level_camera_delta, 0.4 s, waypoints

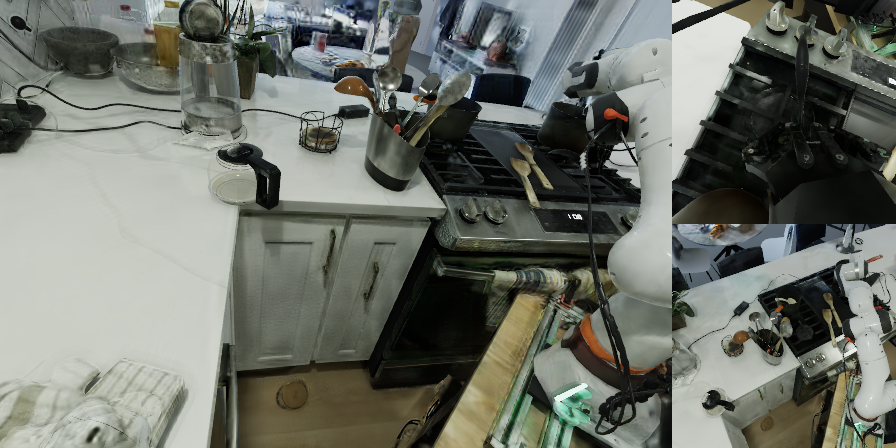R 913 388 931, 20 90 -38, -86 -3 -50, 14. Camera 439, 10 62 78, 99 -17 0

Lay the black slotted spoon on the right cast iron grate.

R506500502502503498486
